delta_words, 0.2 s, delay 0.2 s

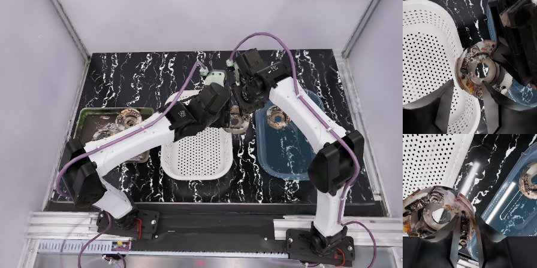R 105 782 504, -22 91 36, 90 5 43, 20. L 30 748 471, 36 63 69, 93 -23 -28, 40. Camera 973, -4 88 48, 100 4 0

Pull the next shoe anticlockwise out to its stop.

R right 2 up 7 tipaway 1 cw 2 tipleft 1 close 20 L left 4 up 4 away 8 ccw 2 tipright 1 open 1
